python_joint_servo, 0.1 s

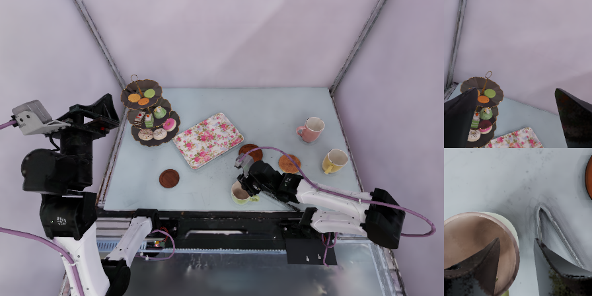R joints 59 63 33 -15 6 6, 165 -67 87, 46 54 -70, 77 -64 0, 34. L joints -1 42 92 -35 -11 -19, 178 328 554, 95 17 26, 6 -93 37, 83. Camera -176 9 951, 51 2 -86, 1 -100 -2
right.servo_j([1.034, 1.092, 0.573, -0.266, 0.102, 0.098])
right.gripper.move(0.034)
left.servo_j([-0.024, 0.734, 1.598, -0.604, -0.189, -0.324])
left.gripper.move(0.083)

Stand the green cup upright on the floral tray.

right.servo_j([1.035, 1.094, 0.554, -0.219, 0.098, 0.103])
right.gripper.move(0.032)
left.servo_j([-0.017, 0.741, 1.590, -0.616, -0.192, -0.324])
left.gripper.move(0.084)
